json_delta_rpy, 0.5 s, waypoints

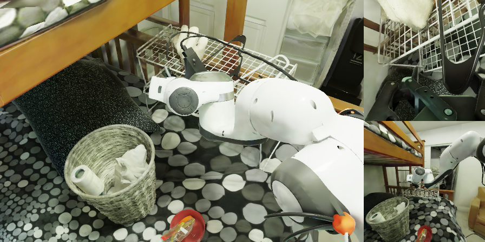R 833 239 348, 85 -12 -52, -51 -46 -73, 77. Camera 3 396 1000, 70 -15 -70, -21 -98 0

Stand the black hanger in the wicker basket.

{"arm": {"position": {"x": -0.7, "y": 0.0, "z": 0.2}, "rotation": {"roll": 0.1, "pitch": 0.1, "yaw": 0.1}, "grip": 0.07}}
